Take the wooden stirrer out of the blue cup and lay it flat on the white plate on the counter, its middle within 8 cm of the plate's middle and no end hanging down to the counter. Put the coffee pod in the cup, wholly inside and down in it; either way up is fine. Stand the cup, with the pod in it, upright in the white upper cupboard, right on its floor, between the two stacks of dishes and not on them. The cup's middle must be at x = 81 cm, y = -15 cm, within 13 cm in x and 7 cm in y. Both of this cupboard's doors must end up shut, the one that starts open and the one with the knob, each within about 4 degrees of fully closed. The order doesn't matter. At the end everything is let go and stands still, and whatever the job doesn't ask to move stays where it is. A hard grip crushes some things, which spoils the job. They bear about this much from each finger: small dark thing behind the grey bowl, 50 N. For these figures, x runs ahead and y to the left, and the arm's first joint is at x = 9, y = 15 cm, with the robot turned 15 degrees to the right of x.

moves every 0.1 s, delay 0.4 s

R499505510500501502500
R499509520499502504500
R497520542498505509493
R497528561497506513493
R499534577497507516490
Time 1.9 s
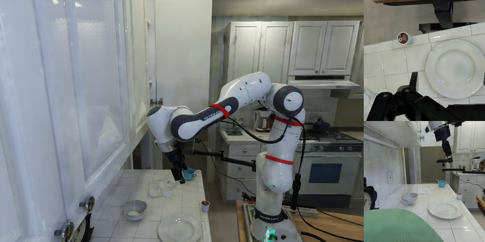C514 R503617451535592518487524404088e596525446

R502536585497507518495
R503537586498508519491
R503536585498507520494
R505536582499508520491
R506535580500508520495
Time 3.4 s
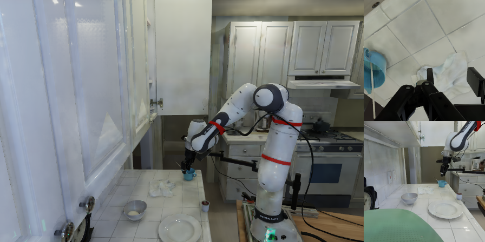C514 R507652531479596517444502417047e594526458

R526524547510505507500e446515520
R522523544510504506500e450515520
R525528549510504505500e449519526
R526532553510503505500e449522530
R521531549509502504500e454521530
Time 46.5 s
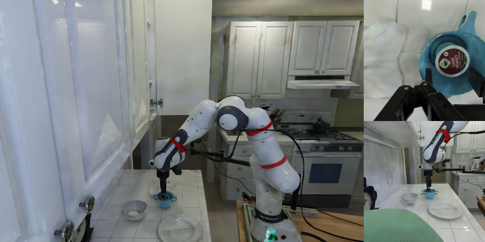C514 R472674505496600500514501401053e554540451

R535499490501504518500
R526497492502503516500
R517497494502502512500
R516498496501502512500
R516498496502503514500
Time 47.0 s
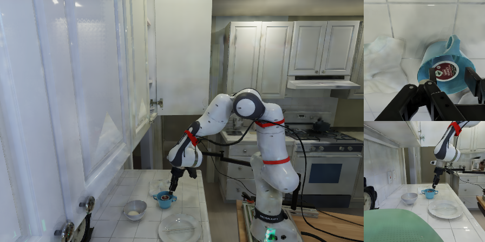C514 R484670503467594500501501400045e569531455

R519498497502504517493
R520497496502504520493
R516496496501503519494
R513494500502502516500
R507492501502500511500
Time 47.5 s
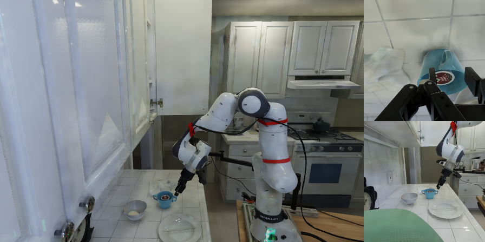C514 R491671502451587504494501400044e574529456

R501492500501499507500
R498493498500498505500
R497494498500498504500
R498496499500498503500
R499497500
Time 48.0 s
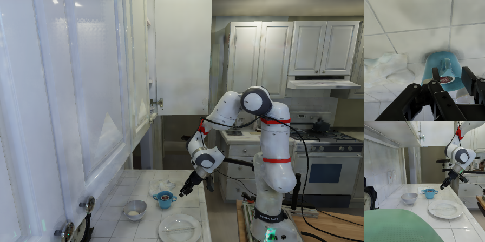C514 R498672501438578508488500401037e579528459

R499497500
R500498500
hold
hold
hold
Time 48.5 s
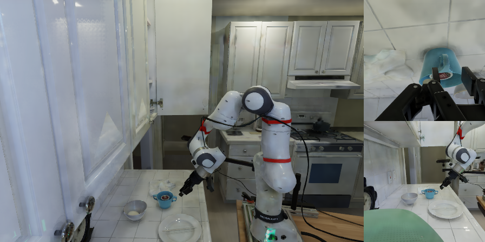C514 R497671501435576507489500401037e580528459

hold
hold
hold
R496509499
R492517499
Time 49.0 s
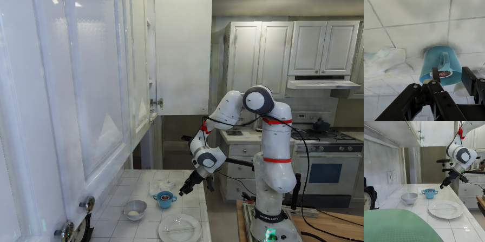C514 R497670501434575507490500401037e581528459

R487527500
R485535502501502498500
R484535505501503497495
R483532508502503497495
R486523509502502497495
R489516509502502498500
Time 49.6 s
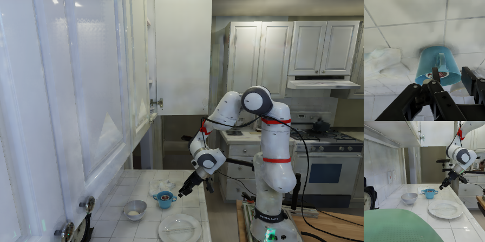C514 R495672499433574504492498400037e579528459

R492511508501503499500
R493508506501503499500
R494506506501503499500
R495506505501503499500
R496506504
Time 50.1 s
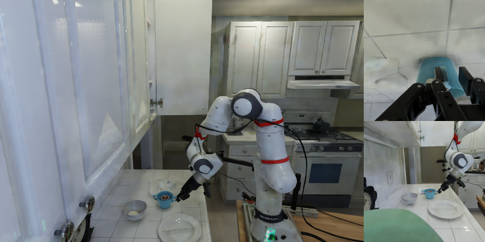C514 R492679499434575505492499400030e569532458

R497506502
R499505500
R499503499
R500500499
R501498500
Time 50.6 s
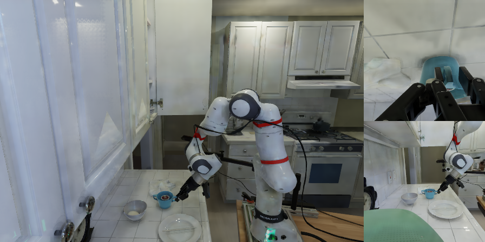C514 R491680501434575507489500401030e567532458

R502497500500500500495
R502498500500500500495
R502497500500500500495
R502497500
R501497500500500500476e502498495
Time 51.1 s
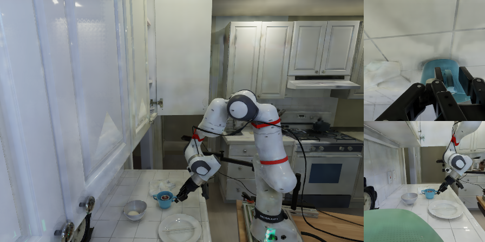C514 R490681501435576507490500401029e565533458

R501496500500500501477e502498494
R501496499500500501480
R501497498499500501490
R501499498498500501491
R501499499498501501491
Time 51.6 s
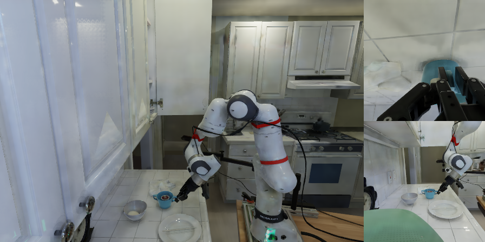C514 R491681501435576507489501401015e565533458

R501498499499500501491
R500498499
R499498498
R498499498
R499499499
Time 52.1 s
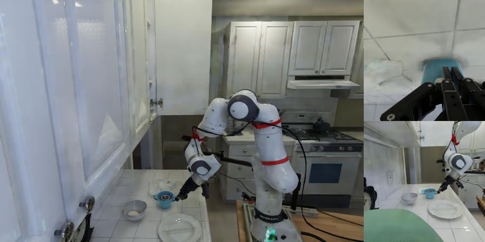C514 R491681501435576508489501401009e565533456

hold
hold
hold
hold
R501490500
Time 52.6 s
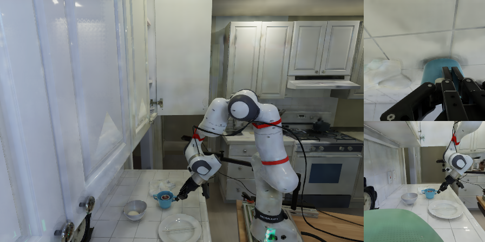C514 R491680501435575507489500401009e565533456

R503480500
R509459501
R515441502500500499491
R526426501500498500491
R534416500500496501491
R539412502500494503491
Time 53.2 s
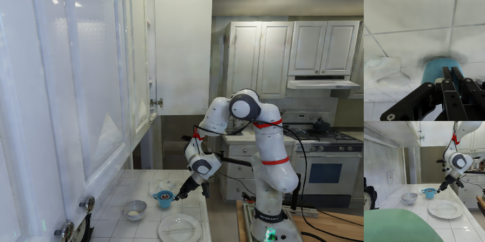C514 R491678501435575506490500400009e569532457

R540411503499493504491e651508480
R532408509499493504491e625513449
R527402519500492503491e599516428
R522394530502492501491e572515419
R520389539503491499491e549512423
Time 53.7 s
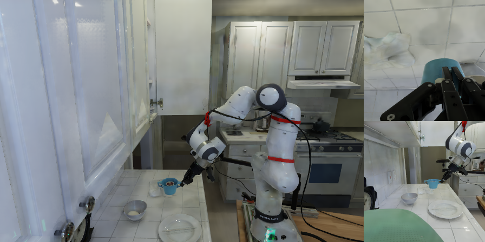C514 R499657504437577503496500400009e598526460

R520390546503492497491e528509438
R516394550503493496491
R506403549502494497491
R496414546501493498491
R490421546500493497491
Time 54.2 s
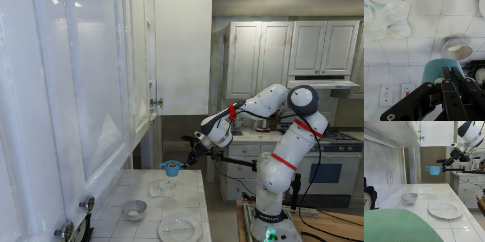C514 R503628509433574493509498400009e625529451

R488423548500492497491
R487423552500492497491
R485422553500492497491
R479423551500491497491
R473423548501491497491
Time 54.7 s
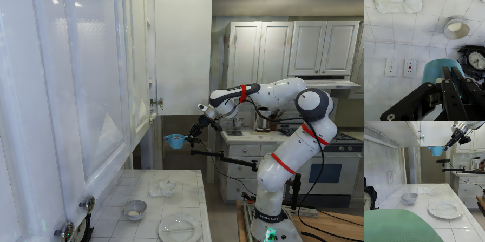C514 R508592523433574488518501402009e630531442

R463429542502491497491
R455434536502491497491
R446440529501491498491
R439444523500491499491
R437452519500493500491
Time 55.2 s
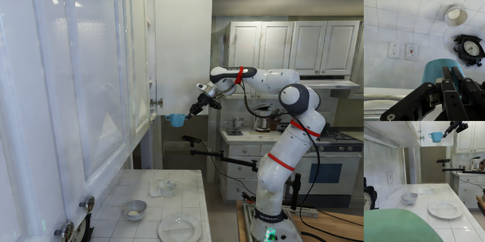C514 R508564537435574481527499404009e619527451

R437458515501494500491
R445469511501495499491
R452477508501496499491
R462485506501497500491
R470491505
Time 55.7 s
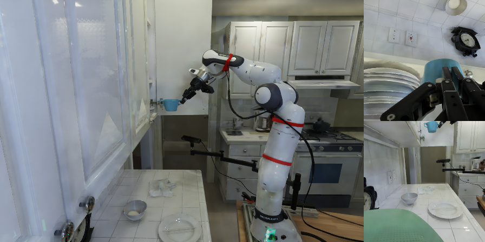C514 R498543543438575477535499406009e601526462

R476495504
R478496502499498502491
R479497501499498502491
R481499502
R485501503
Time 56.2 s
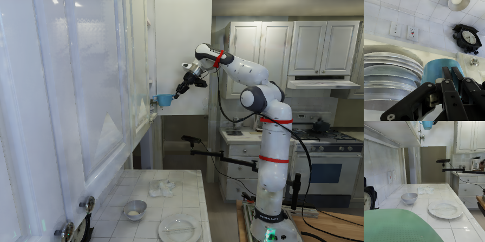C514 R489536545440577476537500407009e589528467

R491501503
R497500501
hold
R503498498
R503498498
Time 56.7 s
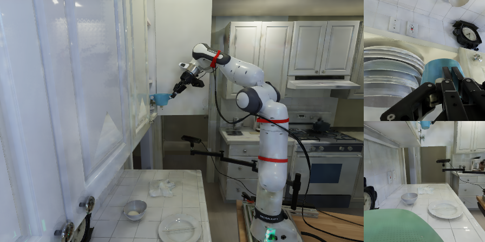C514 R484536545440576475538500408009e585529469

R502499497
R501500497
R501500496
R501500497
R501501497
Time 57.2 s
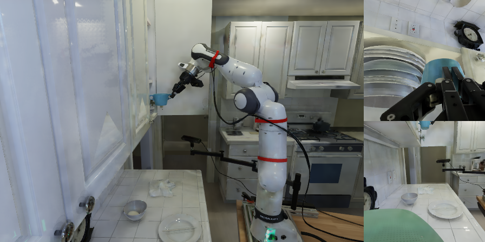C514 R484536546440576475538500408009e584529470

R500501497
R500502498
R500502498
R500502499
hold
hold
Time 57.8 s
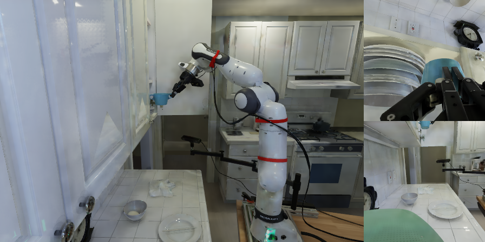C514 R484535545440576475538500408009e584529470

hold
hold
R499500502
R499500502
R490501499501499500491
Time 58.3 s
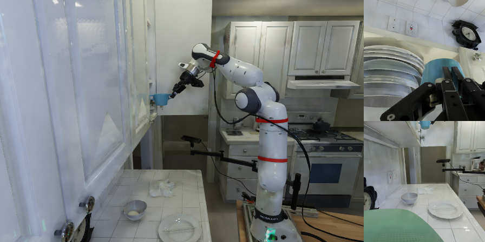C514 R484536544440575474539499408009e585529470

R481501495
R466502491500497500491
R455504488500496500491
R447504488500496499491
R444504490500496499491
R443504491500497499491
R444504491500498498491
R449507490501498498491
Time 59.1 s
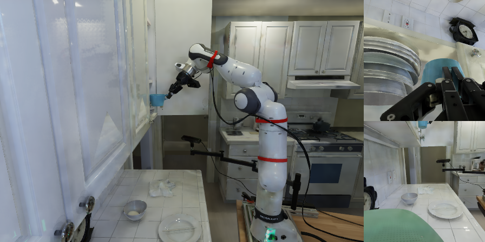C514 R477536539440575471543500410009e582530470

R454510488501498498491
R459514486
R462517485500499499491
R466520485
R470524485499499499491
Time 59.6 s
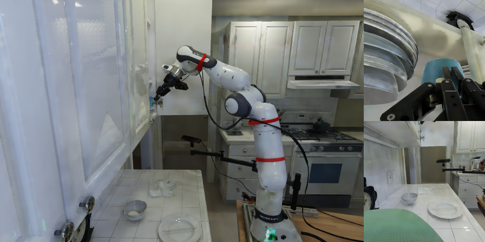C514 R460539532442575467550500413009e572533472

R479529490
R487534494
R494533500
R500531501
R504524501
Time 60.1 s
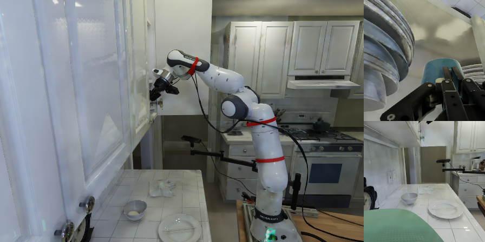C514 R447545524444575465553500415009e567535471

R506518499
R506510499
R506505499
R505503499
R504502500
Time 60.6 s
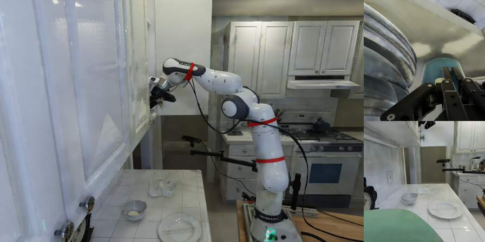C514 R443556524444575464553499415009e567535470

R503502501
R503503501
R502502501
R501501501
hold
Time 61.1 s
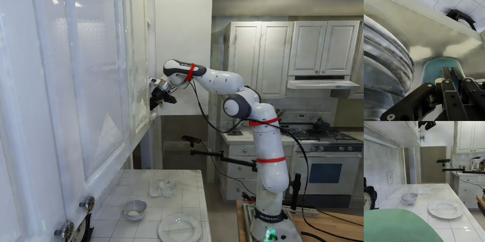C514 R444558523444574464553499415009e569534469

hold
hold
hold
R501501501500500500514
R501501501500500500510
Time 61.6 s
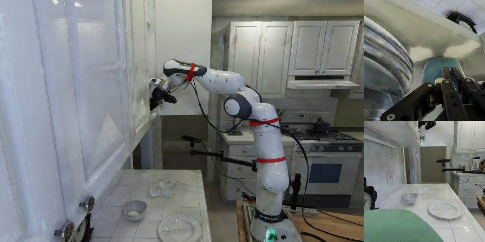C514 R445558523444575465553500415009e569533469

R501501501500500500510
hold
R508494505
R516488509
R528482516
R538478520
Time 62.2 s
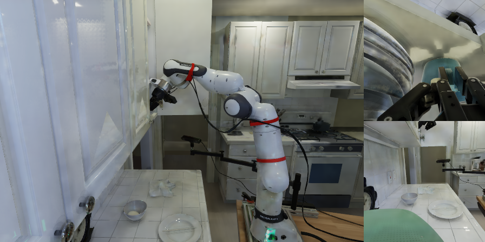C514 R445558523444575465552499415019e569533469

R555479527
R566480534500500499500
R575485538499505502500
R579490539498509504500
R583496536497513506495
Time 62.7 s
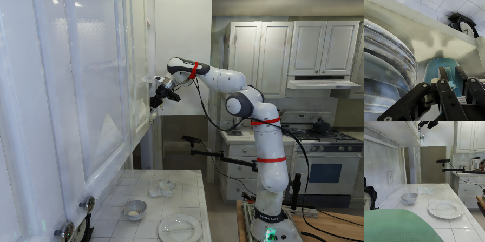C514 R452554529443575466551501414019e573532469

R584499534497516508495
R582500533497517510493
R581500531497518511500
R581500532497518512495
R580500533497519512500
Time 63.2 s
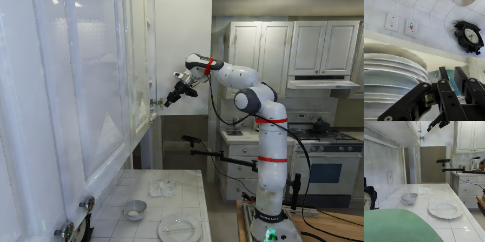C514 R478549547437573473541502409016e585529468

R580500535498519512495
R578498536498519512500
R575497536498518512495
R571495536498518512500
R559493532498516511500
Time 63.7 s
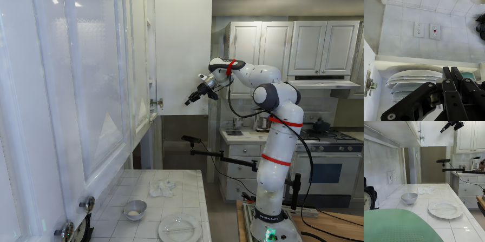C514 R509549563424564489517503402007e604526461

R549492529498513511500
R533491523499510509500
R523491519500507507500
R511491513500505505498
R503490509500503505498
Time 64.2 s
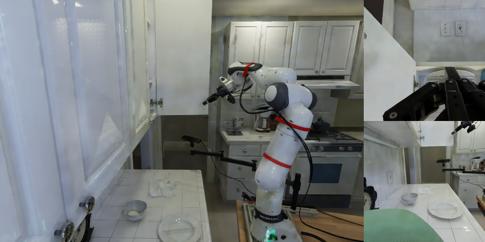C514 R538551577417556506494501400002e614526456

R500490507500501504498
R499490506500501504498
R499490506500501504498
R499490506500501504498
R500492506501501503498
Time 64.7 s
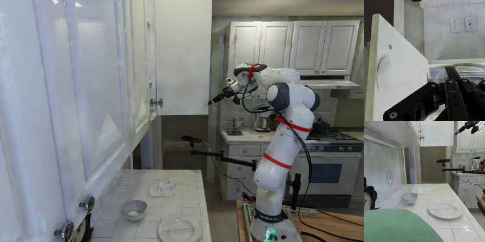C514 R546551582416553511487500401002e616527456

R501494506
R501496505
R500497504
R500499503
R499500503
